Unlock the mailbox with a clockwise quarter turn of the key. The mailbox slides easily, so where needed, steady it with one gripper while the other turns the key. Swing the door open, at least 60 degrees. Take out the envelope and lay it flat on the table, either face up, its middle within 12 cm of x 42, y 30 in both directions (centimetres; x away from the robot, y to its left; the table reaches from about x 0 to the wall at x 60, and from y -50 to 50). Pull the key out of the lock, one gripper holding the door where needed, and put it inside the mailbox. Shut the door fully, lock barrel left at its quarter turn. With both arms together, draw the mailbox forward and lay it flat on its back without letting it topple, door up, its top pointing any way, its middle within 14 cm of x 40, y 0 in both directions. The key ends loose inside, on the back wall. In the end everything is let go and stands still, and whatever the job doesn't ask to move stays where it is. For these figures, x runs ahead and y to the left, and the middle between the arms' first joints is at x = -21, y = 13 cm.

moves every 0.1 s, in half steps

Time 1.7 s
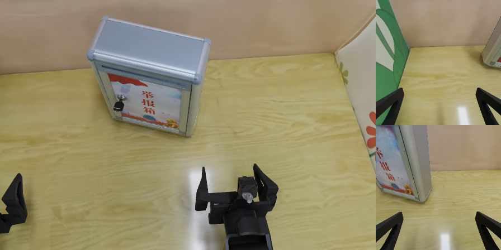C568 R531650287493535594600501507099e549664171 L417653282495536593600500506099e414663165

L521500513497504486495
L545498527496506470495
L556490539498506462490
L562490544498508460493
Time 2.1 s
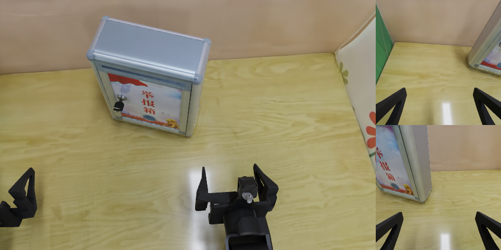C568 R531650287493535594600501507099e549664171 L424653285505540592599484502091e417664168

L556494541498508464489
L554496539496506464493
L556496539494506462490
L556494541496506462494e517496545
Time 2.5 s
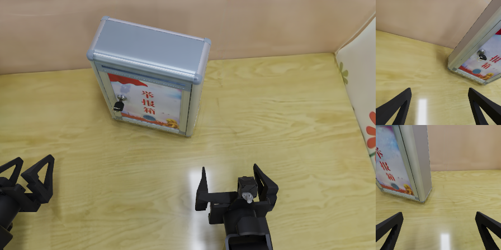C568 R531650287493535594600501507099e549664171 L436653291521540589591459497078e424664176

L554494541496506462490e507496545
L560498538496510466493
L556498539494508466489
L562496540494508462493
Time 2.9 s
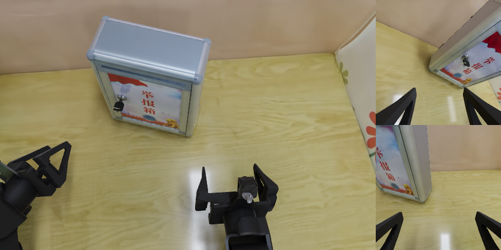C568 R531650287493535594600501507099e549664171 L447653298537535586575435494062e427664184

L560492542496508462490e512492543
L552496539494506464494e498490542
L550500535494510472490
L540498532496508474493
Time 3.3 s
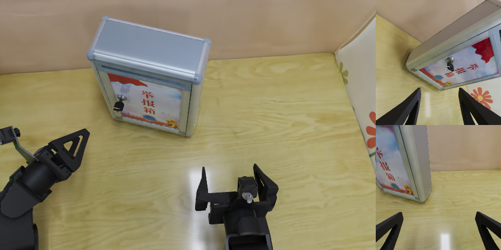C568 R531650287493535594600501507099e549664171 L457652305549528582557418493049e430662190

L534498528497504478500
L527496518499502486500e487494519
L523494515499502486494e475494519
L517496513498506492494
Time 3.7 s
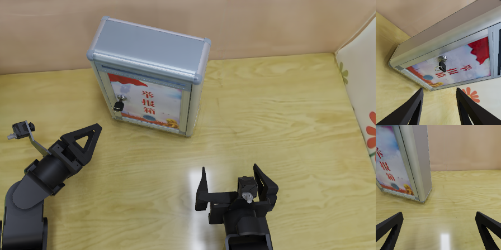C568 R531650287493535594600501507099e549664171 L464652307555523581547412493043e429661194

L511496517499502490500
L511494517499502490500
L513494515499502490500e479492519
L513490517499500490500e475492521
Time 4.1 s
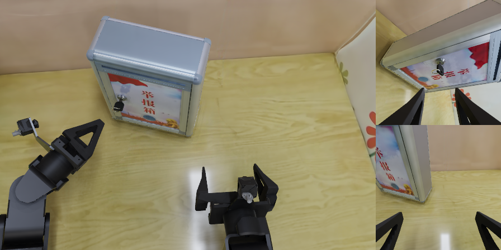C568 R531650287493535594600501507099e549664171 L466652309557519580539408494041e429661196

L513496513500504496500
L505496510
L500498508
L500494508e487496509
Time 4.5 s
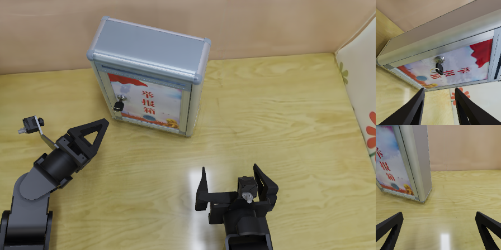C568 R531650287493535594600501507099e549664171 L467652310558518579538407494041e427660197

L500492508e487496509
L498494506
L496496504
hold
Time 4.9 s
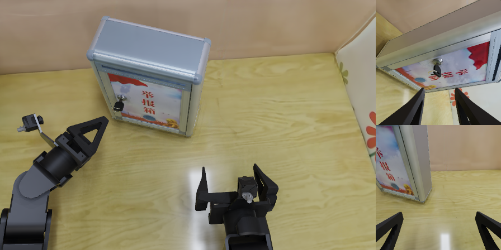C568 R531650287493535594600501507099e549664171 L467652311558518579538408494041e426660198

hold
hold
hold
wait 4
L509504517
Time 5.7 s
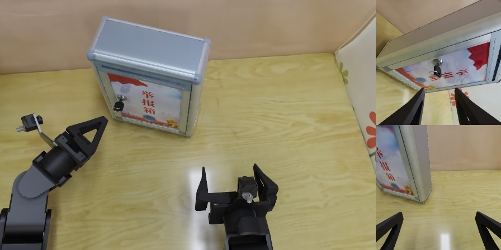C568 R531650287493535594600501507099e549664171 L467652311558518580538408494041e425659199

L518508531
L526512538498502500495
L530514536498502498495e496484540
L530514530498502498491e494484534
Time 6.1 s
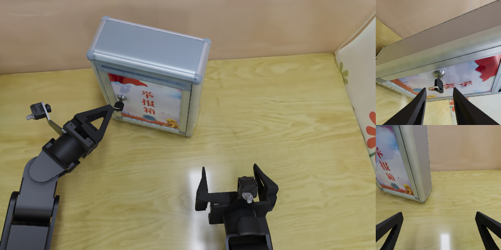C568 R531650287493535594600501507099e549664171 L471653318558517580537407494035e425657205

L529516522498504502494
L509514517498500502494
L509512513
L510504507e489492511
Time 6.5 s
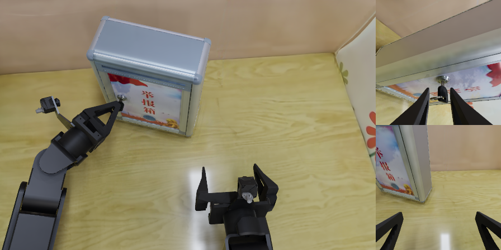C568 R531650287493535594600501507099e549664171 L473655322558518579537407494028e425655209

L510500503e485494511
L504500500502502502473
L498502500500500500473
L500502500500500500487
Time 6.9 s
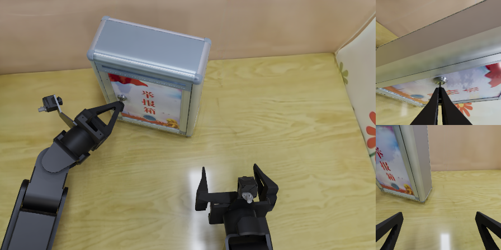C568 R531650287493535594600501507099e549664171 L473654322558518579537407493004e423654210

hold
hold
hold
L500504500503500516498
L500504500506500532498
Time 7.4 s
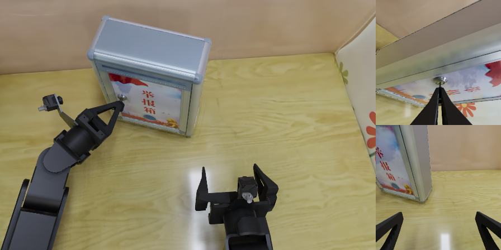C568 R531650287493535594600501507099e550663172 L473654322557520580544410492003e422654211

R490498499505492486500 L500504498508502539498
R480494497510486473500 L498504496508502539498
R474496495510482465494 L498504496508502539498
R474498493508482464494 L498504496508502539498
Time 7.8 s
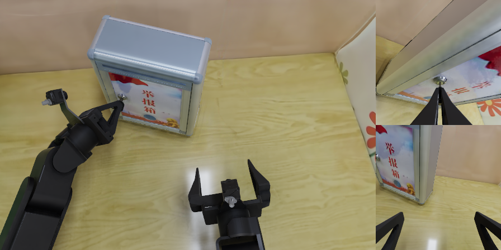C568 R527649287491530595597481515095e554663172 L473654323550530581566427486003e419652214

R475500491508482464494 L498504496508502541498
R475494491510482465500 L498506498508502541498
R475494491510482467495 L498506498508502539498
R473492490512480467500 L496508496508502539498
